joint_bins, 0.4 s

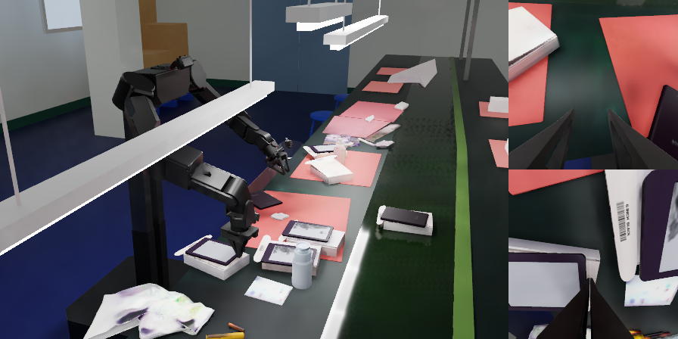R joints -60 42 68 -42 -15 73 29, 490 -414 50, -2 1 -100, 99 -16 -2, 1. L joints 14 -52 -44 105 59 32 -33, 415 303 67, 65 -11 -75, -9 -99 8, 50. Camera 1007 -1658 821, -33 88 -34, 94 35 0

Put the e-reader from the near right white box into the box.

129 130 129 124 124 127 132 1 107 110 149 111 141 85 161 106
